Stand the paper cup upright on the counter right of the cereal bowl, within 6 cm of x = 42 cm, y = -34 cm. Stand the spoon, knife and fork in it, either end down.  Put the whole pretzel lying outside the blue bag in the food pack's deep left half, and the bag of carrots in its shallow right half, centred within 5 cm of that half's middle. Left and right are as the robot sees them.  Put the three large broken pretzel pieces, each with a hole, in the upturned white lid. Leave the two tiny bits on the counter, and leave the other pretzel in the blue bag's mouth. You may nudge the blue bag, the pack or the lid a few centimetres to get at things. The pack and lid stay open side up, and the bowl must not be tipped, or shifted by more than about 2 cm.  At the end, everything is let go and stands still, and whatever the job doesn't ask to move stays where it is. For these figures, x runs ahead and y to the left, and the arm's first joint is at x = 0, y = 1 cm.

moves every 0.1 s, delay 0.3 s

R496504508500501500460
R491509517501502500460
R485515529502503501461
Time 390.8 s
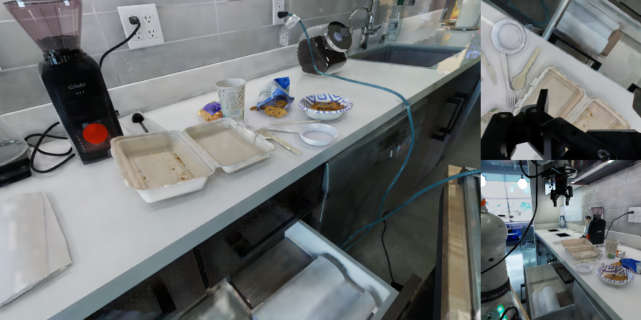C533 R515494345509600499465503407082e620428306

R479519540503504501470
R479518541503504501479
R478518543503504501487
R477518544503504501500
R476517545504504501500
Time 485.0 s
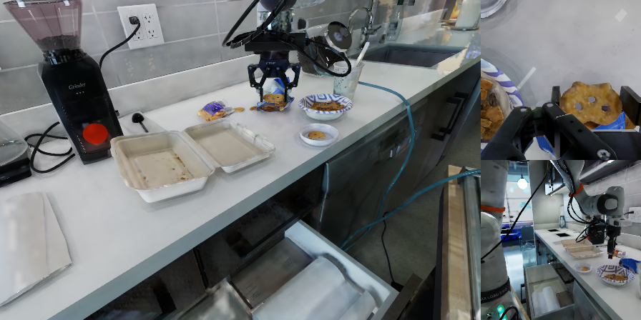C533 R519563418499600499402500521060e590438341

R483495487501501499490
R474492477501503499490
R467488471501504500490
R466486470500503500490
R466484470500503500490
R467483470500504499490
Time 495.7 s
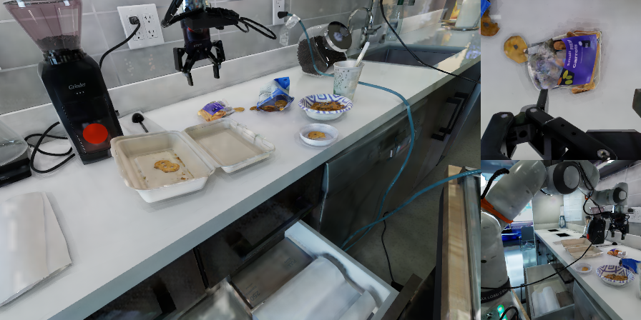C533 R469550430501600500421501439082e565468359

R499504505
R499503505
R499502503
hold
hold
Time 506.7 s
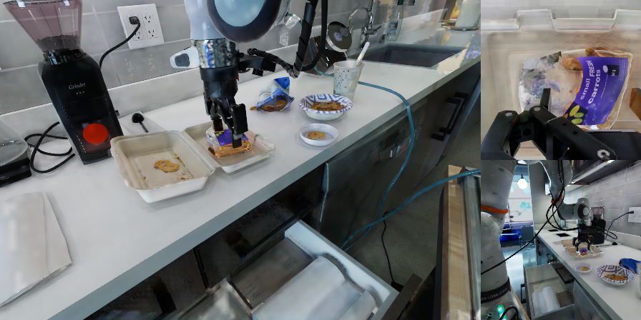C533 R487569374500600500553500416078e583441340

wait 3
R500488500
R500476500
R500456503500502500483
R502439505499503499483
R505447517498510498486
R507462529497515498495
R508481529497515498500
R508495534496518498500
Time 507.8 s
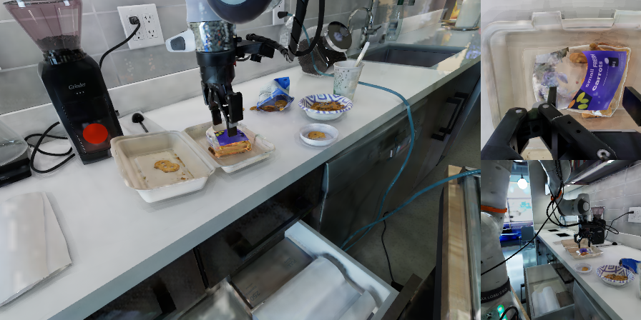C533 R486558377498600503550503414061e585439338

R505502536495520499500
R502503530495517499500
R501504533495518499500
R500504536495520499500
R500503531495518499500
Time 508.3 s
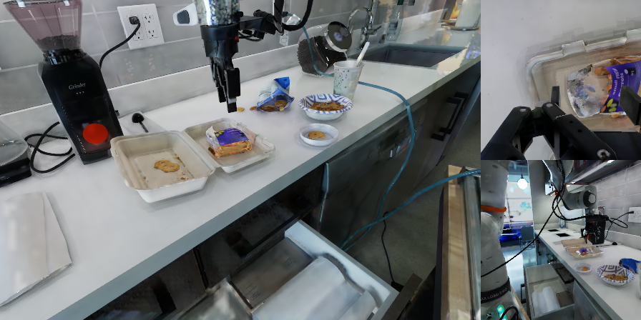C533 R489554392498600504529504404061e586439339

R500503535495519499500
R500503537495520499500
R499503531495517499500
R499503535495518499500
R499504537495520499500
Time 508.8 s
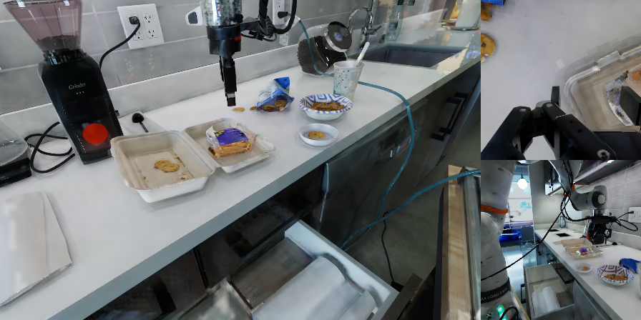C533 R489555405498600504508504400061e584442345

R499503532495518499500
R499504535495519499500
R499504537495520499500
R499504532495517499500
R498504531495516500500
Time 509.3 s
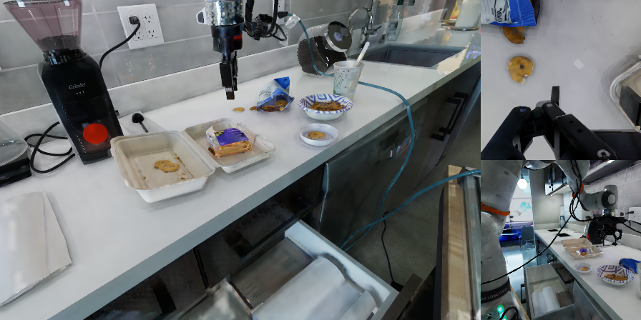C533 R490556419499600504485504401061e582447351

R497504527495515500500
R497504523494514500500
R498503520494513500500
R498502513494510500500
R498502510495508500500
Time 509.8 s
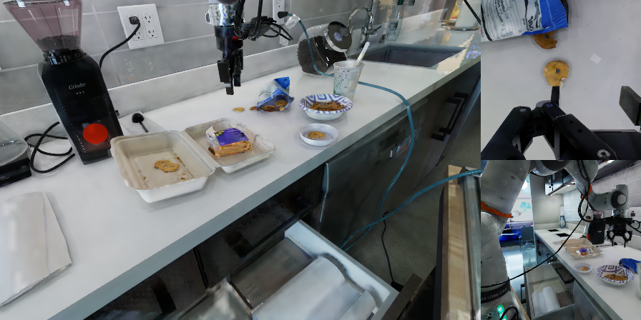C533 R491557433499600505464504407061e579453356

R498502507495507500500
R498502506495506499500
R499502506495506499500
R499502506495506499500
R499502506495506500500
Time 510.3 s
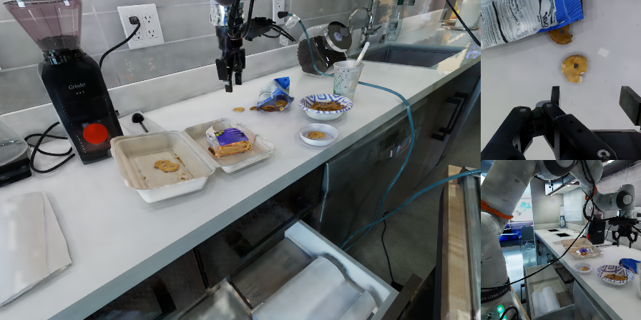C533 R491557438500600505455504411061e577456359

R499502503495504500500
R499502500495503500500
R499501497495502499500
R499501495495501499500
R500501494495501499500
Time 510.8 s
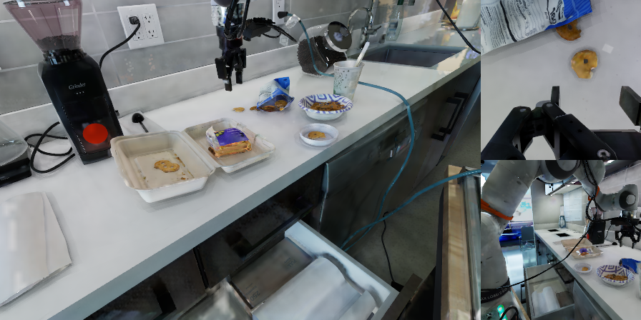C533 R491558442499600505451504413061e576458360

R500501494495501500500
R500501496496501500500
R500501498
hold
hold
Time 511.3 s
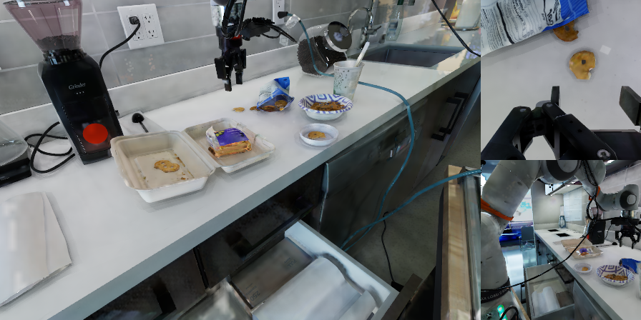C533 R490558440500600502450501414061e576459361

hold
hold
hold
R503508499500498500494
R506516498500499500494
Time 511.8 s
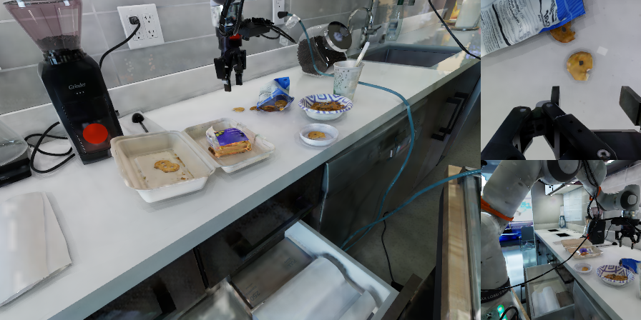C533 R490558440500600500449500414060e575460362

R509528497500499500495
R511538496
R508539497
R505537498
R503528499
R501520500
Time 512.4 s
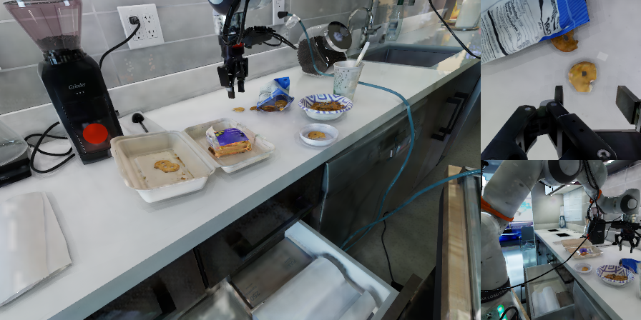C533 R493568439502600498450500413055e575462363

R501513501
R500509501
R500507501
R500506501
R501505501502499502460
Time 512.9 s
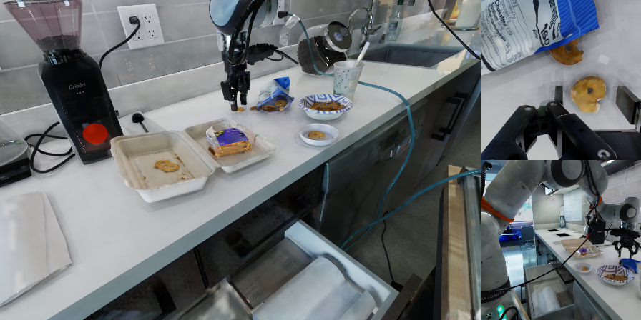C533 R493574439502600498450499413055e574464364

R501504501502499502460
R501503501502499502460
R500503501502500502460
R500504499502499502465
R500504498501500502465
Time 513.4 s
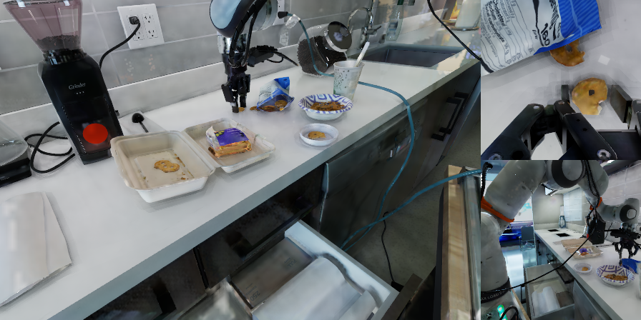C533 R494575439502600498450499413035e574464364

R501504497501500501465
R502504497
R502504497
R502504497
R502504497
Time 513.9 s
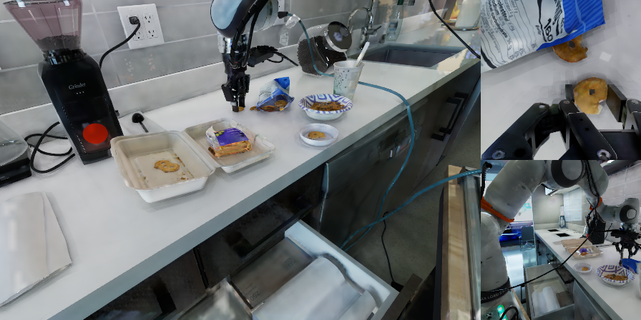C533 R493575440500600500450500413036e574464364

R504493496
R505483495
R507468494
R508454494
R508457495
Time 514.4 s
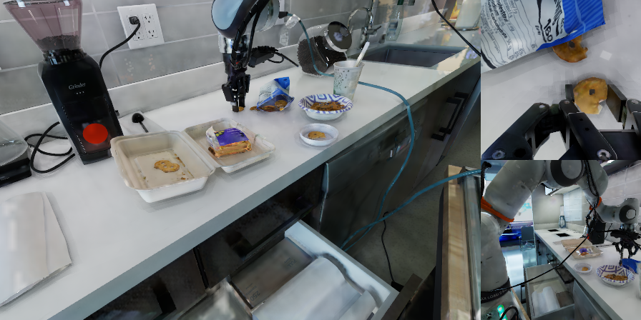C533 R493575440500600500450500413036e575463363

R508466494
R507479493
R505488493497500499490
R504491494497500499490
R504490495
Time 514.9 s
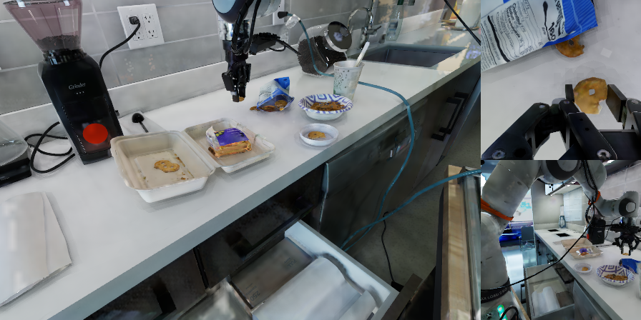C533 R494566440499600502450501413036e577459361

R503490497
R502491498
R500494499
R499498500
hold
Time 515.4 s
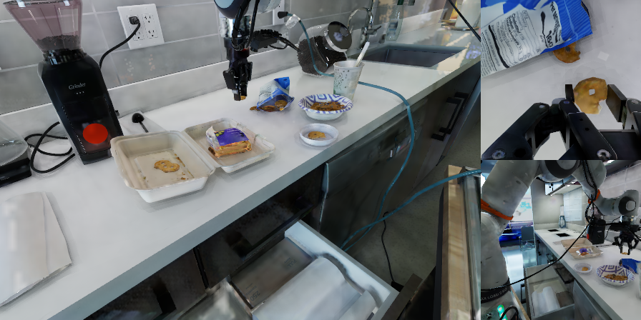C533 R495564438500600500450500413036e578458361

R499502501
R499502501
R499502501
R499502501
R499502502
R499502502
R499502501
R499502502
R499501502
R499501502
R498500502
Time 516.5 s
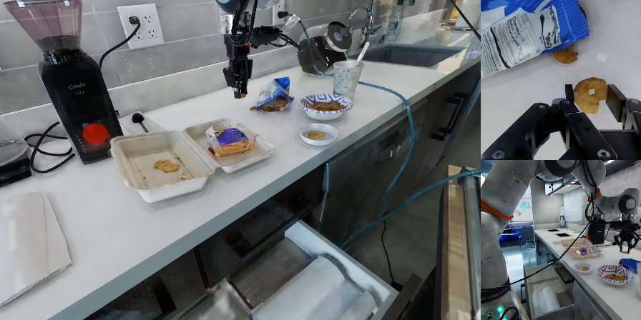C533 R496563438500600499450499413036e578457360

R498500502
R506499493501498500490
R515499483501496500490
R525499472501494500490
R533497462501492500490
R538494456501492501490
R532492464501494501490
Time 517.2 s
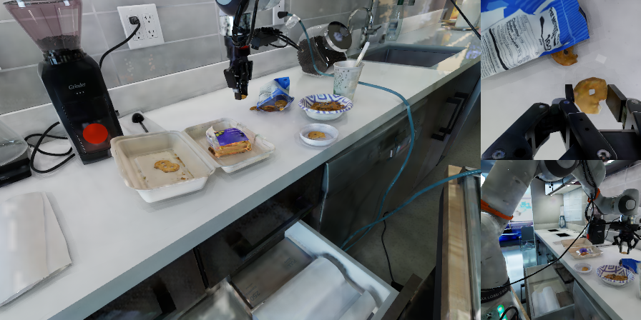C533 R497565436501600499453499412036e579455359

R534491462502494501490
R535492461502493501490
R538494456502492502490
R533495462502494502490
R535494461502494502490
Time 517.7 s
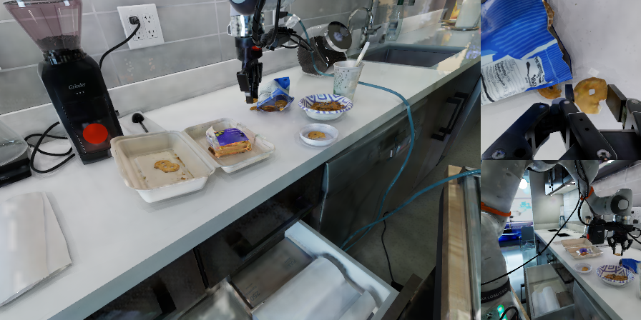C533 R506564425502600498461499408036e585447353

R537494460502493502490
R539494457502492502490
R533494464502494501490
R534493463503494501490
R535493461503494502490
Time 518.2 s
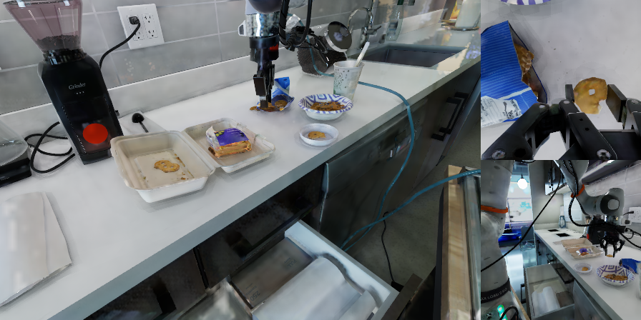C533 R517564412501600497470498405036e592439343

R538494458503493502490
R534494465503494502490
R535494465503494502490
R536495463503493502490
R538496461503493502490
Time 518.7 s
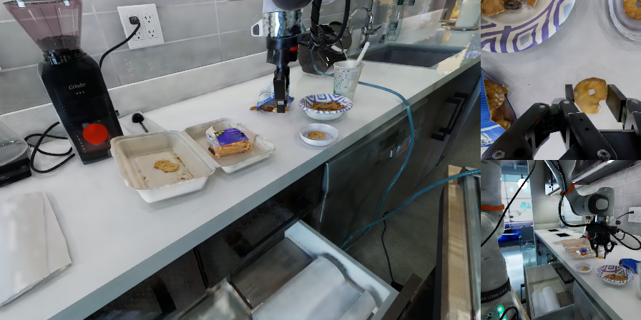C533 R526563401502600497477498403036e597434334

R532496468503494502490
R529502472504496502490
R524506476504496502490
R521510478504497502490
R518511480503498502490
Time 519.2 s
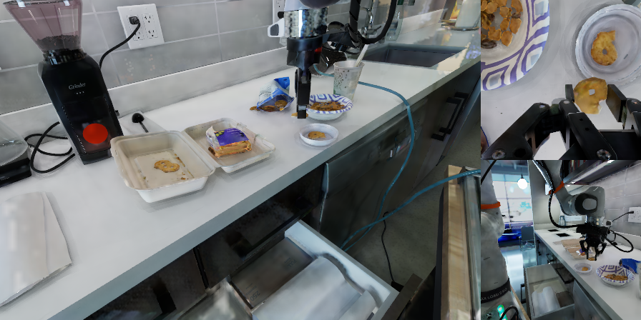C533 R536563390501600497485497401036e603430324

R513507486503499502490
R510506489503499502490
R507505491503499502490
R506506492503499502490
R505507492503500502490
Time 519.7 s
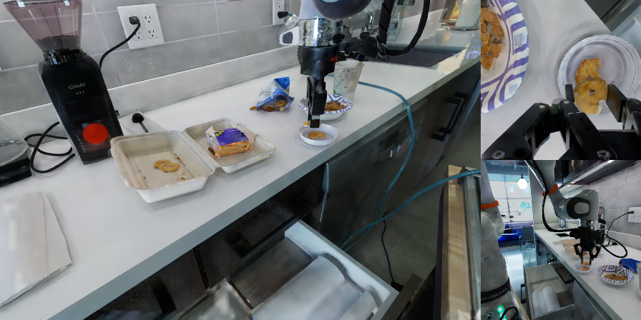C533 R541567385501600497488498401036e605429321

R505507492503500502490
R505508492
R504507493
R502505494
R501503495
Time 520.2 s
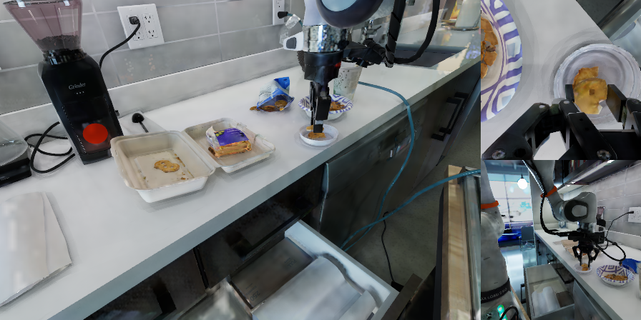C533 R543570384501600498488498401036e605429321

R500502496
R500502496
R500502496
R501501496
R501500497
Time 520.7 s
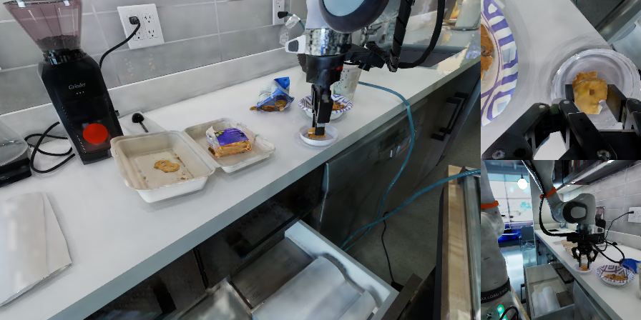C533 R543571383501600499488499401036e605429321

R501498498
R501497500
R501497500
R501497500
hold
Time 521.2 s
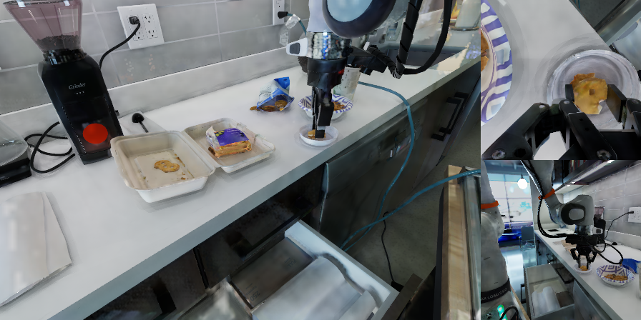C533 R543572382500600500489500401036e605429320

hold
hold
hold
hold
R500501500499500499514
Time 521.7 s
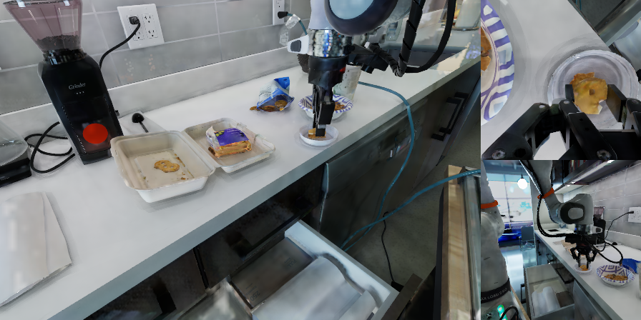C533 R543571382499600501488501401036e606429319

R500501500499500499509
R500501500499500499509
hold
hold
hold
hold
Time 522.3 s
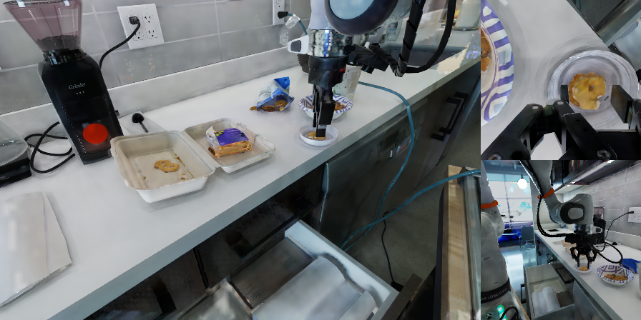C533 R543571382499600501488500401045e606429319

hold
R498500501
R498500502
R498500502
R499489501
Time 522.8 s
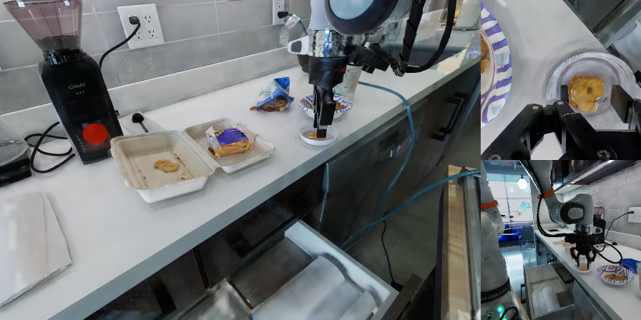C533 R543571382500600500488500401045e606429319

R499477501
R491465513501499500517
R484456524501500501517
R478464534501500501515
R476476540501500501506
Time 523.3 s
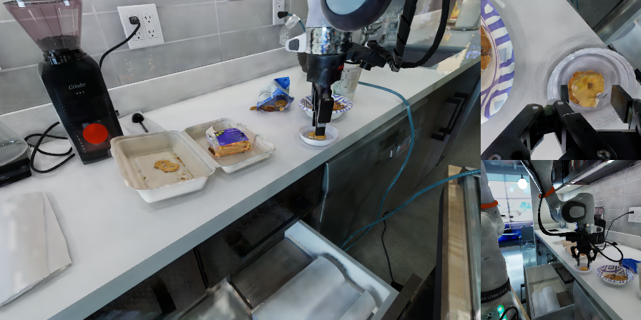C533 R541566384501600499488499401051e606429320

R476489543
R484499534
R483504536
R482504539
R478502545
